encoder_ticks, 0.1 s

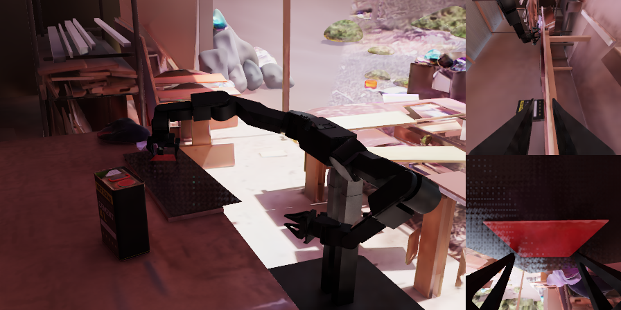R joints -102 39 126 -30 -89 81 81, 637 -494 34, -13 -34 -93, 94 -34 -1, 98. L joints -34 -95 -22 122 -34 47 7, 381 248 12, 57 -82 -3, -2 2 -100, 30. Torso joints 180. Base. Camera 1079 1629 808, -32 -88 -34, -94 34 0
884,2486,3477,1703,1038,2972,2968,98,1660,963,1795,3438,1656,2579,2124,30,180,0,0,2048

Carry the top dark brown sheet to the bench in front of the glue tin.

884,2486,3478,1705,1038,2972,2969,100,1670,1033,1841,3464,1647,2470,2122,30,180,0,0,2048
